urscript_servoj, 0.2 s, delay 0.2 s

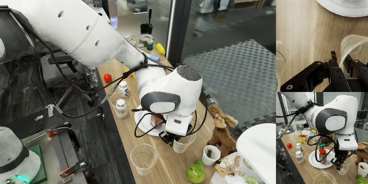R joints -9 24 -13 -115 4 138 68, 560 -225 74, -2 -2 -100, 100 -5 -1, 13. Camera 251 -506 742, 34 62 -70, 88 -48 0
servoj([-0.1620, 0.4124, -0.2225, -2.0124, 0.0694, 2.4143, 1.1905])
rq_move(214)

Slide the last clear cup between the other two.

servoj([-0.0045, 0.2167, -0.3166, -2.3071, 0.0794, 2.5148, 1.8328])
rq_move(215)
